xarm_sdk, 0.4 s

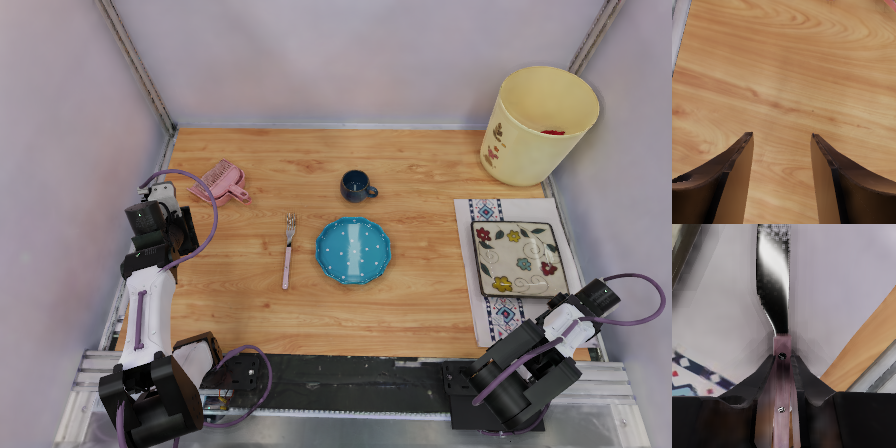R 107 -460 19, 24 -38 -89, -84 -55 0, 12. L 271 390 146, 73 19 -66, 25 -97 0, 42. Camera -166 12 966, 51 3 -86, 2 -100 -2
right.set_servo_cartesian([106.8, -460.1, 18.5, 179.9, -26.7, -56.8])
right.set_gripper_position(114)
left.set_servo_cartesian([271.3, 389.5, 146.1, 179.9, -48.7, 14.6])
left.set_gripper_position(401)

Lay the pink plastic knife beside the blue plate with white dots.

right.set_servo_cartesian([130.0, -429.0, 88.9, 179.9, -24.4, -56.4])
right.set_gripper_position(0)
left.set_servo_cartesian([271.4, 389.5, 146.3, 179.9, -48.7, 14.6])
